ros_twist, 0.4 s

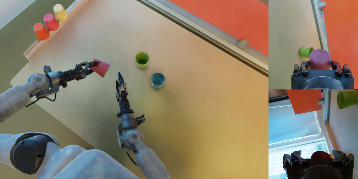R 431 261 229, 66 75 -3, -17 10 -98, 89. L 415 382 233, 86 -34 -38, 33 -20 92, 62. Camera 117 -59 1322, 27 19 -94, 58 -81 0

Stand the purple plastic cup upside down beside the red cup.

right_twist: {linear: {x: -0.007, y: -0.030, z: -0.004}, angular: {x: 0.00, y: 0.00, z: 0.00}}
right_gripper: {position: 0.089}
left_twist: {linear: {x: -0.024, y: 0.138, z: -0.024}, angular: {x: 0.38, y: 0.18, z: 0.15}}
left_gripper: {position: 0.046}
